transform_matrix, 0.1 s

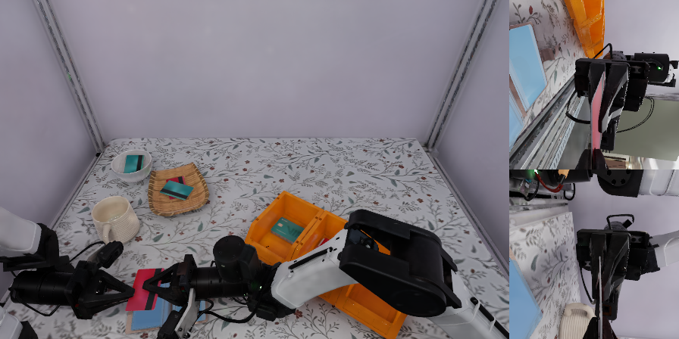R 151 214 106, -2 100 -9, 1 9 100, 0. L 135 253 105, 1 -99 -12, 2 -12 99, 1. Camera -165 -3 668, 76 3 -65, 3 -100 -2
right matrix: -1.000 0.005 -0.021 0.151 -0.021 0.094 0.995 0.214 0.007 0.996 -0.094 0.106; gripper: 0.000
left matrix: 1.000 0.017 0.014 0.135 0.016 -0.122 -0.992 0.253 -0.016 0.992 -0.122 0.105; gripper: 0.001

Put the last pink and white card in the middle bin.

right matrix: -1.000 0.004 -0.022 0.150 -0.021 0.099 0.995 0.213 0.007 0.995 -0.099 0.104
left matrix: 0.999 0.028 0.017 0.135 0.020 -0.116 -0.993 0.253 -0.026 0.993 -0.116 0.107; gripper: 0.000
